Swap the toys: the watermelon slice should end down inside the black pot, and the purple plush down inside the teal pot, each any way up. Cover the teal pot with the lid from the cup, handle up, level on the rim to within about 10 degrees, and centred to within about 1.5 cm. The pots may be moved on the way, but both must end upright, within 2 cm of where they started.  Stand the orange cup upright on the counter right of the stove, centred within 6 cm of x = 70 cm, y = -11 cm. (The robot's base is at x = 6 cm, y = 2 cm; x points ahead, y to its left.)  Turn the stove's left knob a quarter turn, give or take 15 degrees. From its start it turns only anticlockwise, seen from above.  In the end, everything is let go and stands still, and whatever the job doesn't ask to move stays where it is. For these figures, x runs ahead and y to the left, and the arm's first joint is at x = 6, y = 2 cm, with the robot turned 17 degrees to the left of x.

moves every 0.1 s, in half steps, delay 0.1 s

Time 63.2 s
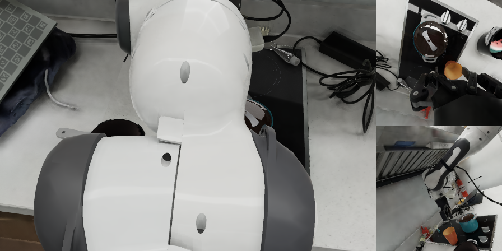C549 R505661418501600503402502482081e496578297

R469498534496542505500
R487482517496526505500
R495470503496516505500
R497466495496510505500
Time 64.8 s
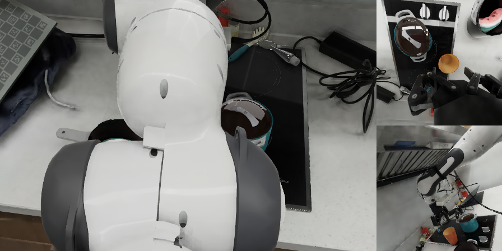C549 R499662424500600501400500506088e493588304

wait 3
R498522497
R495544496497500499500
R495564496
R496576498
R498570501
R501558502
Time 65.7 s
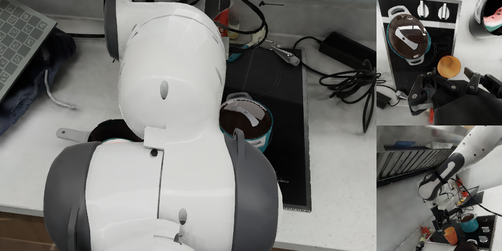C549 R499671423500600498400500506088e493590305

R501534502
R500516500
R500506500
hold
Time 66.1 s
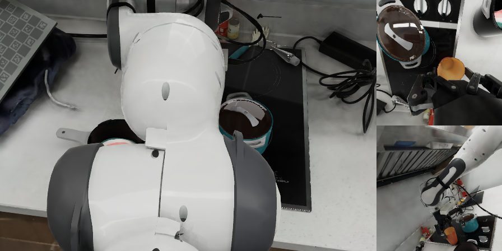C549 R499675424500600498400500506088e493592306

hold
R500502500504500500460
R501502497502500499460
R500498493502500499460
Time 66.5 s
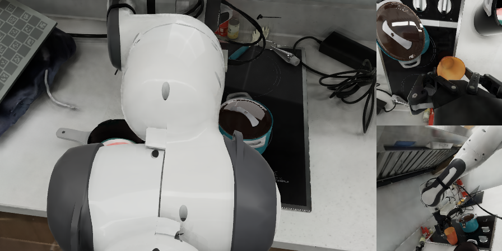C549 R499676424500600500400500506078e493591306

R500496493500500500460
R500496493500500500460
R501496495500500500460
R501496497
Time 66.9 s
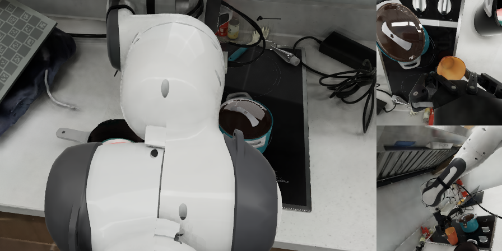C549 R499676424500600500400500506078e493590305

hold
hold
hold
hold
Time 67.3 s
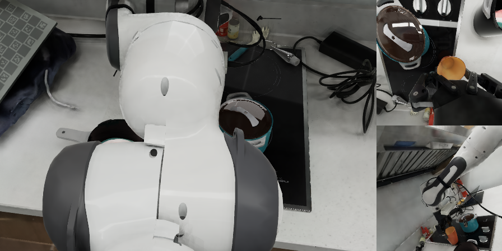C549 R498676423500600500400500506078e493589305

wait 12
R499478498
R499456491
R499414491
R498380489
R500358484
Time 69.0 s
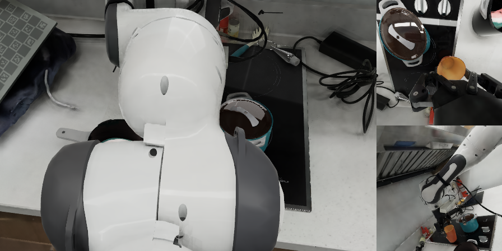C549 R499668424500600502400500506078e493587304

R500352484
R519376470494504501490
R541402459494508501490
R576444444494514501490
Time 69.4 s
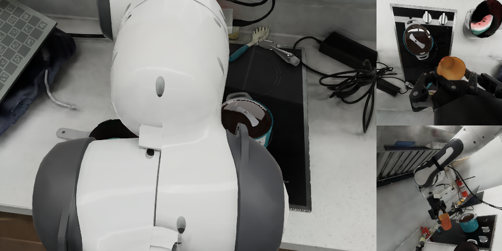C549 R501648422500600502400500508078e494583301

R603472427494520501490
R624492403494524501490
R634500386495528503490
R636500376498528504490
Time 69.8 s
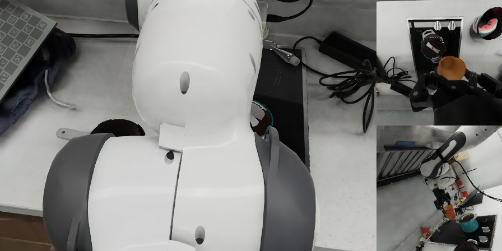C549 R520645414502600501402502518078e498576295

R632498369499530505490
R626496367499530505490
R624496368500530504490
R623498374501528506490
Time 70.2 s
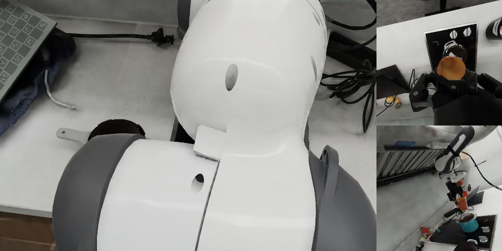C549 R544645397502600499406503534078e503567285

R623498378501528506490
R624498380503528505490
R625498384503526505490
R616498394503524505490
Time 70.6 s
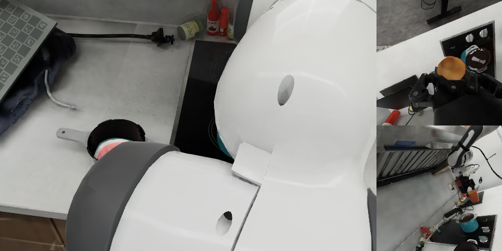C549 R566645380502600498413503549078e507562277

R608498404504522507490
R589516422506518506490
R570536438505514504490
R538570461505506504490
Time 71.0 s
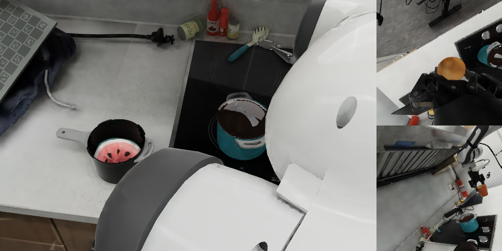C549 R584647366501600498420502560078e511561273

R510598482
R495618496
R490630503
R491616505
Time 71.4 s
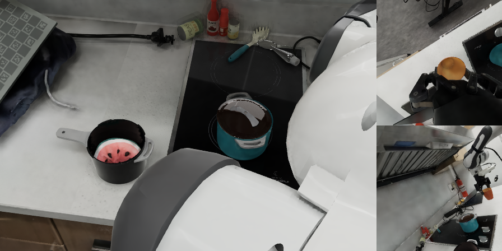C549 R586662363501600499421502561078e513562274

R492600507
R495570508
R495550508
R496526509
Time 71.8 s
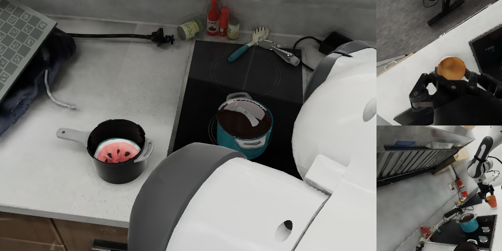C549 R586675363501600498421502561078e514565277

R495512508
R495502508
R495500508
R495500508
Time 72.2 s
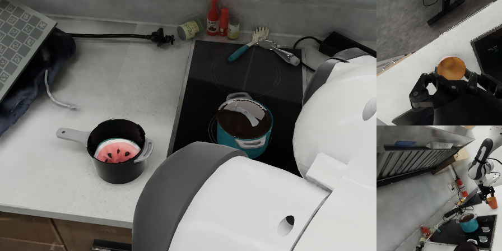C549 R586677363501600498421502561078e515566278

R495500508
R496500505502498503514
R499500503501498502511
R501500502500500500511
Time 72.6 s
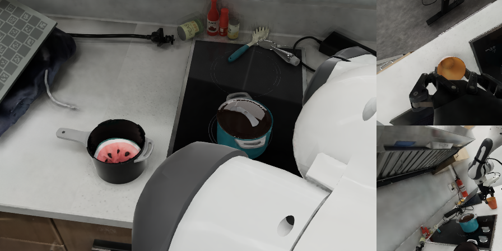C549 R585677364500600500420500560083e515566278

R501500502500500500506
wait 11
R497480495
R494458490
R491430489
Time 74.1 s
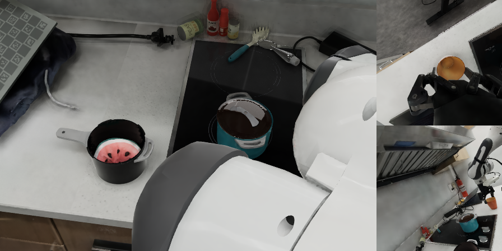C549 R585676364500600501420500560088e515565277

R486406485
R459410485497494502500
R435424485496488500500
R393454491494476501460
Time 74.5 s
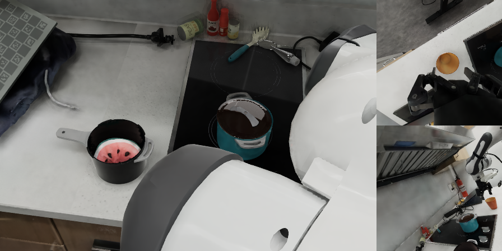C549 R583665366500600503419498559088e512562275

R361478496493468500460
R333492492493462500460
R320496486495458499460
R317494481496458498460
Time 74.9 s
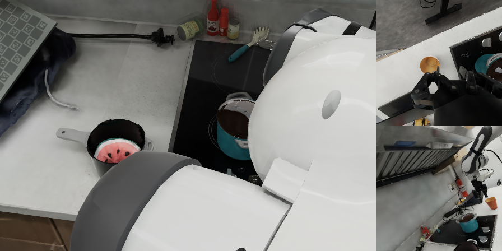C549 R562663371498600501411498545056e506559271

R320490479498458497460
R325490478499456494470
R327492479499456494480
R331494481500456493490
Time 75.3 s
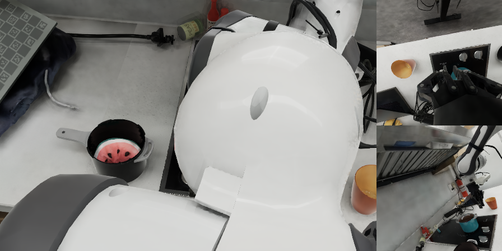C549 R534662372497600500403497525017e499555267

R332494483501456495500
R339494484501458495500
R345494485501458495500
R368508485501462495500
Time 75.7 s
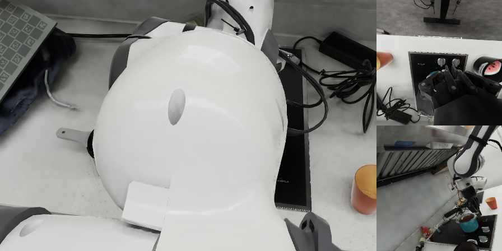C549 R507662374497600499400497504017e493553264

R388522487501464495500
R428550484501476495500
R461574486500484493500
R490590487500492493500
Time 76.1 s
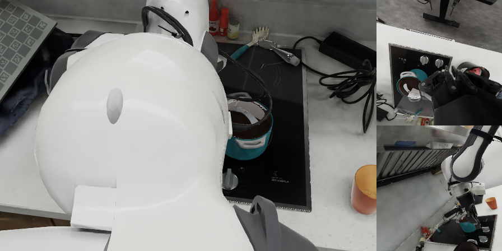C549 R491666374497600500400497491017e490553265

R503598489500496493500
R507586491501498495500
R507570491
R507554491
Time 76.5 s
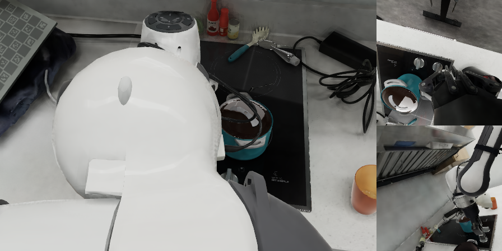C549 R490680374498600500401498490017e490555270

R506544490
R506528490
R506516490
R506506490
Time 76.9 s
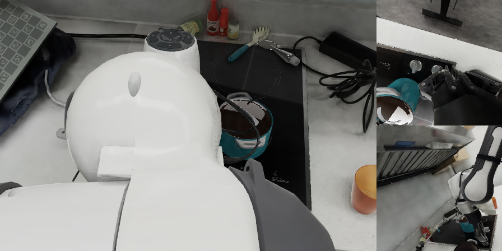C549 R490685374498600500401498489017e490557272

R506500490
R506498490
R504498491
R502496492
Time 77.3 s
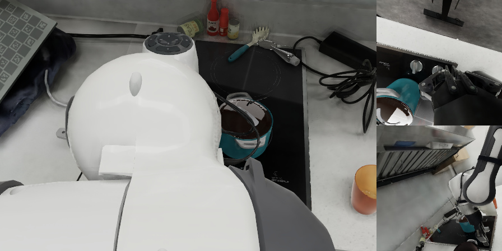C549 R491686373500600500401500489017e490557273

R500494493
R500492496
R499494498
R499496498
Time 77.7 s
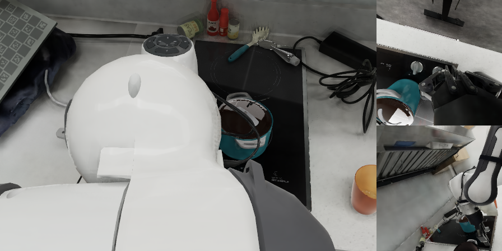C549 R491685372500600501401500489017e490556272

hold
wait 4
R510502501
R522502498
R524502497
